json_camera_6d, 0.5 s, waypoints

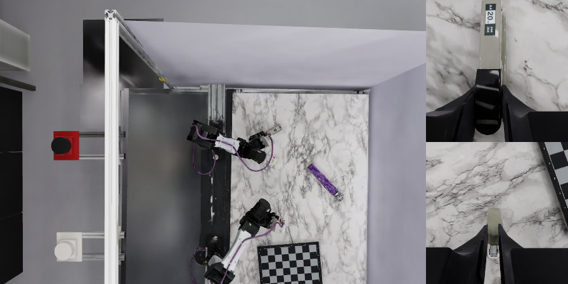R 292 375 1845, 79 21 58, -23 97 -5, 12. L 260 -27 1960, 69 -47 55, 53 85 6, 27. Camera 1995, -3 0 -100
{"right": {"position": [0.292, 0.375, 1.845], "rotation": [0.573, 0.093, -0.814, -0.228, 0.973, -0.049], "gripper": 0.012}, "left": {"position": [0.260, -0.027, 1.960], "rotation": [0.494, -0.249, -0.833, 0.525, 0.849, 0.057], "gripper": 0.027}}

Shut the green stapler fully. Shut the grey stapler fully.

{"right": {"position": [0.293, 0.375, 1.841], "rotation": [0.584, 0.128, -0.801, -0.237, 0.971, -0.018], "gripper": 0.013}, "left": {"position": [0.274, -0.021, 1.949], "rotation": [0.427, -0.276, -0.861, 0.532, 0.847, -0.007], "gripper": 0.048}}
